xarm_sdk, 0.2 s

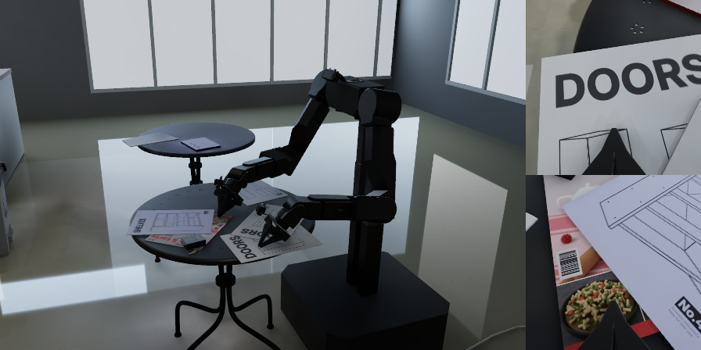R 566 48 18, 59 42 -69, 57 -82 -1, 0. L 494 318 14, 70 -5 -71, -8 -100 -1, 0. Camera 983 1690 791, -32 -88 -34, -94 34 0
right.set_servo_cartesian([565.9, 47.7, 17.6, -179.2, -46.3, 34.4])
right.set_gripper_position(0)
left.set_servo_cartesian([494.2, 317.8, 14.0, -179.2, -44.4, -5.5])
left.set_gripper_position(0)

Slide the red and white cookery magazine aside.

right.set_servo_cartesian([568.4, 45.9, 59.3, -180.5, -47.8, 35.6])
left.set_servo_cartesian([492.3, 312.7, 9.2, -179.8, -43.7, -5.5])
